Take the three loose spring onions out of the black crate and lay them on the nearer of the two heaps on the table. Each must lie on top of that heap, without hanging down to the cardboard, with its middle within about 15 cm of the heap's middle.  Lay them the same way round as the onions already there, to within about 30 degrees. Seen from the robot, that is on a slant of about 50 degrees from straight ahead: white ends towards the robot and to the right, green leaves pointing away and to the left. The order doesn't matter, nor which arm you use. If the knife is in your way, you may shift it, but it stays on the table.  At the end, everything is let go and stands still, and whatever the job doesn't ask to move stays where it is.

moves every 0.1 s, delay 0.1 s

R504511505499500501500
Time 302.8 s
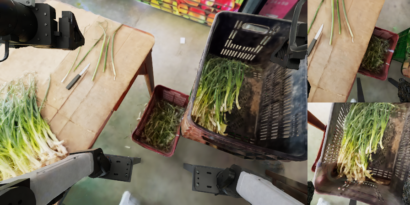C570 R571567298504589545599503486094 L444565315506588547599499489094

R509522509498501501500
R513533514497501502495
R516536519498501501495
R517535523499500501495
R516534524500499501500
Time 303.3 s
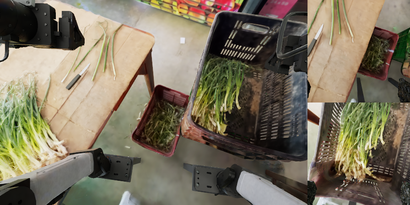C570 R574578300502592539599504483089 L444565315506588547599499489094

R517533524500499501500
R516534523500499502500
R515535523500499502494
R515535523500500502494
R514536523500499502494
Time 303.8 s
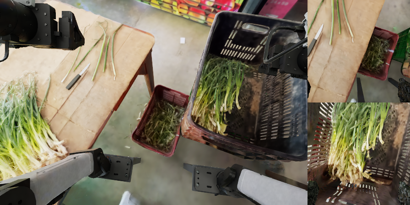C570 R581595307501594533598505481082 L444565315506588547599499489094

R515536523500500503500
R515536522500500503500
R515537521499500503500
R514537521499499503495
R514538520499499503495
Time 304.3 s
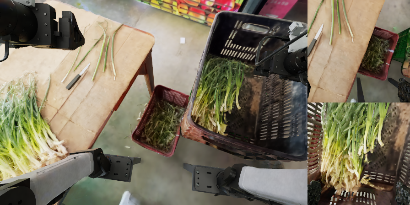C570 R586608313500596529598506480078 L444565315506588547599499489094

R514538519499499503494
R514538519498500503500
R514539519498500503500
R514538520498500503500
R516534522500500503495
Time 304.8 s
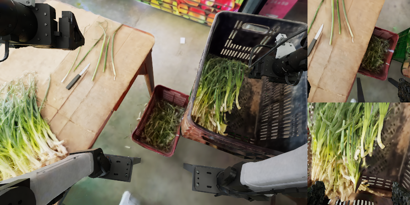C570 R591625319497597523597508478072 L444565315506588547599499489094

R518530525501500502495
R519529526501500502495
R518531525500500502500
R517533523500500503495
R516534521499500503500
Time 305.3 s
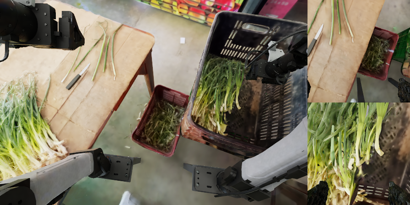C570 R598640326495598519597509476064 L444565315506588547599499489094

R516535520499500503500
R516535521499500503500
R515535520498500503495
R515536519498500504495
R515537517497500504494
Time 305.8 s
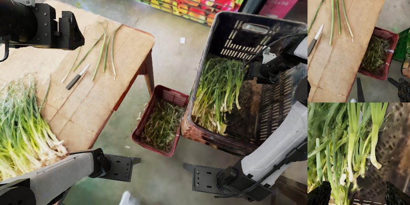C570 R604654333494599515596510475058 L444565315506588547599499489094

R514538514496500504500
R513539512495500505500
R510538509494500505500
R504528501494500505500
R502525497493500506495
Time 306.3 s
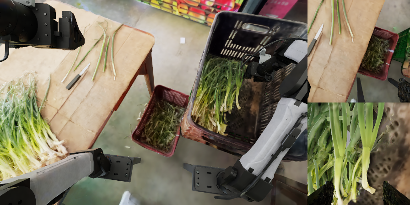C570 R612669343494599515596510474054 L444565315506588547599499489094

R501523496493500506495
R504523499494500505500
R500522493493500505500
R498520489492500506500
R497518490493500505500
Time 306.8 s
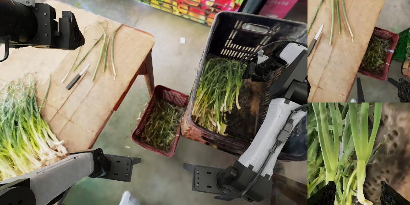C570 R615676346493599513596511473049 L444565315506588547599499489094

R498516491494500505500
R498515489493500505500
R498515489493500505500
R497515489493500505500
R496516487493500505500
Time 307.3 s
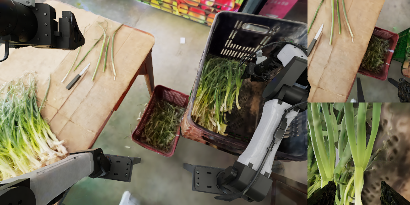C570 R616679348492599512595511472049 L444565315506588547599499489094

R495514486493500505500
R494511484493500505500
R495508485494500504500
R495507486495500504500
R496507487495500504500
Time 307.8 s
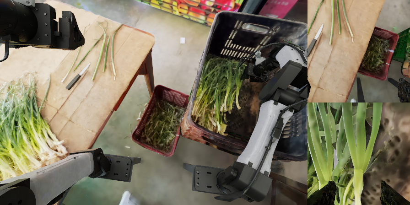C570 R616681348491599511595512472049 L444565315506588547599499489094

R496507487495500504500
R496506488496500503500
R496505491497500503500
R496503495
R497501498
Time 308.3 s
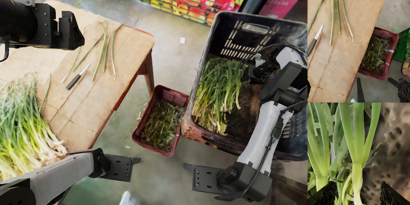C570 R616683345488599507595513471049 L444565315506588547599499489094

R497501499
R498501500
R498501501
hold
hold
hold
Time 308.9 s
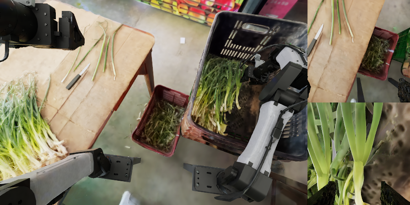C570 R615683345487599507595514471049 L444565315506588547599499489094

hold
R499512500499500496500
R498524500498500493500
R500533501498500491500
R504536507500500489500
R505533509500501490500
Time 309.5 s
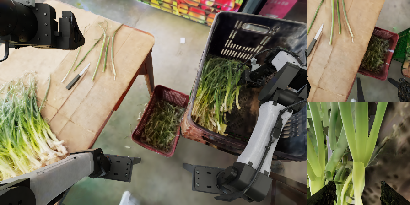C570 R614691343488599504595512472049 L444565315506588547599499489094

R505529508500501492500
R509519510501502492500
R511513511502502492500
R510512511503502492500
R510512511503502492500
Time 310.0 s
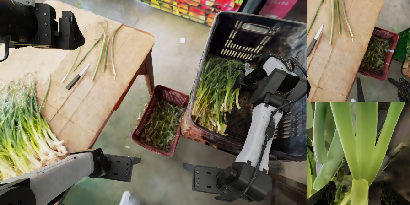C570 R612698342488599501595512472049 L444565315506588547599499489094

R511512511503502492500
R511512511503502492500
R510512511504502492460
R511512511504502492460
R514512509503502490480
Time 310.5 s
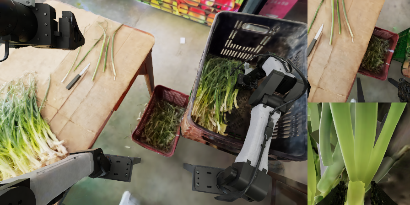C570 R611698343487599502595513472024 L444565315506588547599499489094

R515511507503502491490
R515511507503502491490
R515511507503501491490
R515496508503501491490
R515481510503501491490
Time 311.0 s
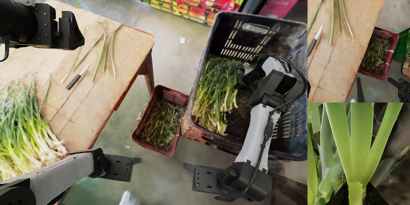C570 R611698343487599502595513472019 L444565315506588547599499489094

R515480510503501491490
R510467509502501491490
R506453510502501491490
R501440510502502492490
R503441517505501492490
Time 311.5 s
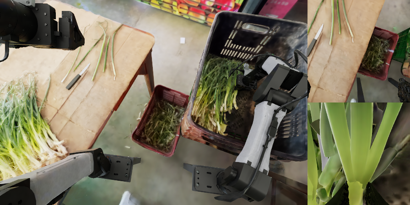C570 R609697340488599499595511471019 L444565315506588547599499489094

R499435523507501492490
R495433522508502492490
R488431517507502493490
R493439518507502494490
R493439519507502493490
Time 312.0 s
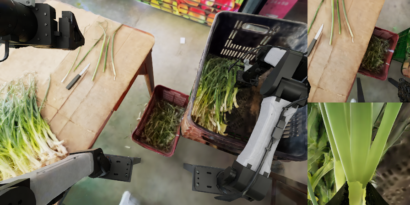C570 R603683339490599498595509470019 L444565315506588547599499489094

R491439516507503494490
R485436509505503495490
R489441512506503494490
R488439513506502494490
R486439508505503495490
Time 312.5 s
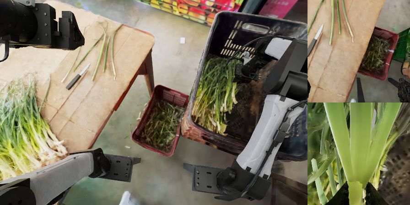C570 R596671340491600500595508469019 L444565315506588547599499489094

R482436504504503495490
R486443503504503496490
R485441503503503496490
R483440501503503496490
R479437497502503497490
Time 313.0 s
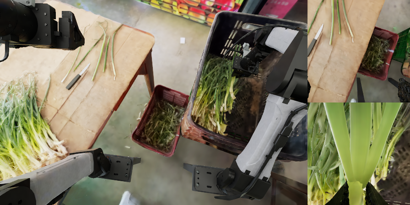C570 R588658341493600503594508467019 L444565315506588547599499489094

R482443497502502497490
R482442498502503496490
R480442495502503496490
R477439492501503497490
R482445494502503497490
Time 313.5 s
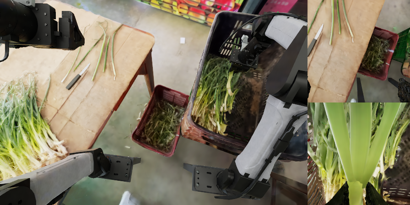C570 R581646341493600503594508466019 L444565315506588547599499489094

R480445494502503497490
R477446493502504497490
R473443493502504496490
R468441494504503496490 L506508499501500497500
R466441494504503496490 L511517498502500494500
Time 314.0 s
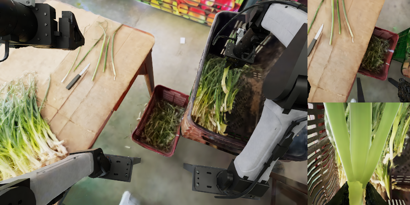C570 R569635339493600501593507465019 L444566315506588547599499489094

R466445493504504496490 L517523497504499491493
R465449492504505496490 L523520498507499489493
R464453493504505496490 L526516501510500487492
R463454493505505497490 L527515503511500486500
R462458493505505497490 L527516505511500486494
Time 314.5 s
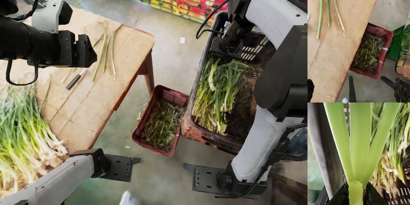C570 R554627337493600500593506464019 L448578311512588546599491491086

R461460494505506497490 L528516505511500486500
R461464495505506497490 L528515506511500485494
R461466495506506497490 L527515505510499485500
R461468497507506497490 L527514506510499485494
R462469498507506497490 L527514506511500485500
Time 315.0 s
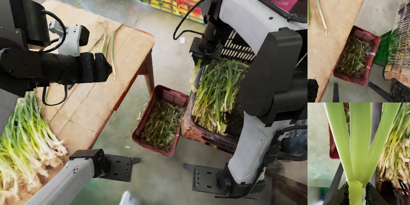C570 R536625335494600498592505462019 L456590310523583550597478492077

R461470499508506497490 L527514505511500485494
R461471501508506497490 L527513505511500485495
R461474501507506498490 L528512506511500485493
R461477502507506498490 L527512506511500484500
R462483500505506497490 L527512506511499484494
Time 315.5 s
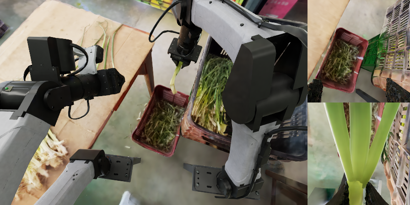C570 R517622333494600502592506460019 L464603308533577555593465492068

R463489498503506497490 L527510507511499485500
R477491498502506497490 L521500508510500488500
R481491498502505497490 L519497509510500488500
R484488499502505497490 L517496509510500489500
R482487502503505497490 L518501505509501489500
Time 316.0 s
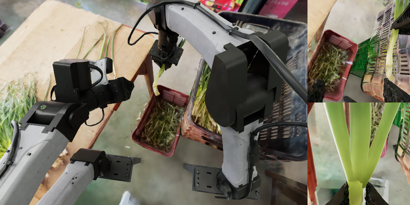C570 R503622332494600503590506458019 L470611308540570559589455493063

R486488501503504497490 L516498504508501491500
R487489498502503496490 L514495505508501492493
R491489498502503496490 L513492505508501493493
R493488500503503496490 L512493505507501493500
R495488500503502497490 L510494504506501494500
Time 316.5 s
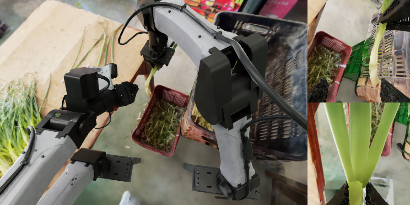C570 R495623332495600503589506455019 L474616307545565561586449492057

R495487500503502497490 L510494504506501494500
R495487501503502497490 L510495503506501495500
R494488501503502497490 L510496502506501495500
R496488500503501497490 L508494503505501496500
R499488500503501497490 L505492504505501496500
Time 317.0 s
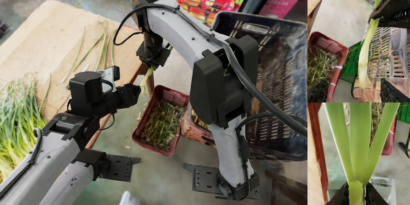C570 R492623332495600503589506454019 L476618307547563562584446491057

R502487500503501497490 L504490505505501497500
R503487501503501497490 L504491504505501497500
R504487502503501497490 L504492503504501497500
R504487502503501497490 L504492502504501498500
R503489501503501497490 L504493501503501498500
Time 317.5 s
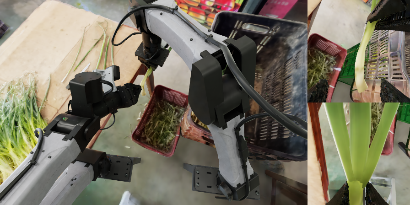C570 R492622332495600503589506454019 L476617308547561564583446490057

R502492500 L503495501502501498500
R501495499 L503497500
R500495500 L503499499
R500496501 L502500499
R500496501
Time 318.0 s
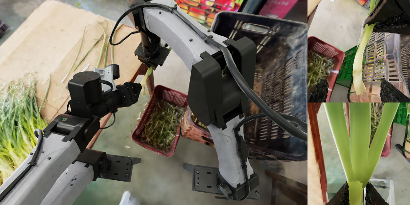C570 R493621332499600504589503454019 L477615309549558565582444488057

R499496501
R499496501
R499496501
R499496501
R499496501
R500497501
R500497501
R500497500
R500497500
R500497500
R500498500
R500498500
R500498500
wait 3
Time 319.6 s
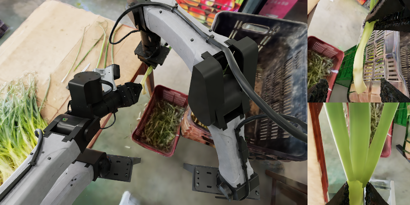C570 R492620332498600506588504454018 L478615308549558565582444488057

hold
hold
L501502502501500507500
L503504505502500513500
L504506508503499519500
L499505514505497523500
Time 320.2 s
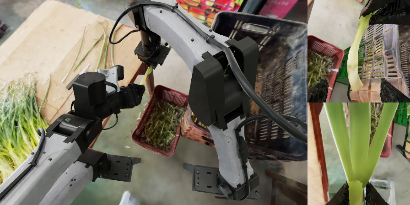C570 R492620332498600506588504454018 L481616307549560563584447485057

L496501519507496526500
L494498521508495527500
L494496522509495527500
L493497521509495528500
L492499522508494527500
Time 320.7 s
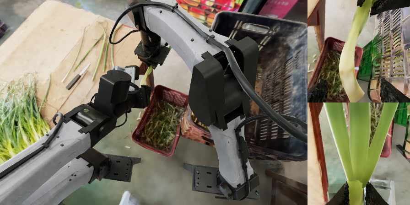C570 R493620332498600505588504454018 L484621309534569564594472481057

L492499521508495524500
L491498520507495520500
L491496519507495514500
L493494519507496510500
L495494520507497507500
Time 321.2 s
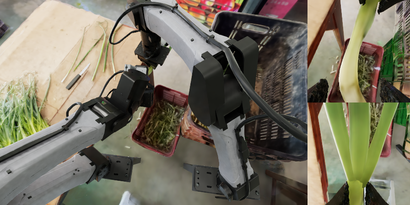C570 R493620332498600505588504454018 L483625312516573566598494482057

L498493520506497506500
L498494520506497505500
L498491518506497504500
L497490516506498503500
L497489514505498503500
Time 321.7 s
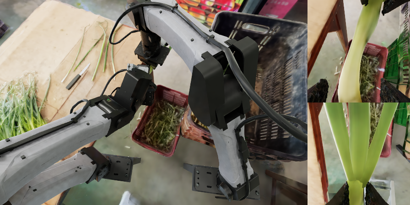C570 R493620332498600505588504454018 L484626314515573567598497482057

L496490513505498503500
L497491512504498503500
L496491512504497503500
L497492511504497503500
L496495507503498502500
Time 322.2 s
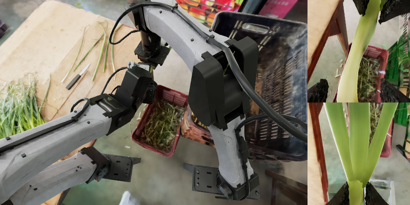C570 R493620332498600506588504454018 L484625316514571569598498482057

L496498504
L497500501
hold
hold
hold
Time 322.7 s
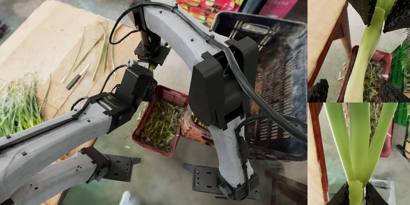C570 R493620332498600506588504454018 L483624318512570571599501483057

hold
L500500499500500500460
L500500499500500500460
L500500499500500500463
R502500499 L500501499499500500483
R504500498 L499501499499500500492
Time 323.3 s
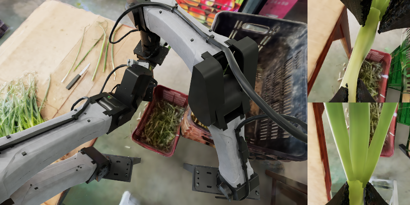C570 R491620332496600506588506452018 L483623318512569571599500483009

R504500499499498498490 L501501498499501500494
R504500499499498498490 L501501498499501500494
R504500498499498498490 L501502498499501500494
R503500498499497498490 L501501498
R503500498499497498490 L501501498
R503500498499498498490 L501501498
R503500498 L501501499
R503500498 L501501499
R503500499 L501501499
R502501499 L500502498
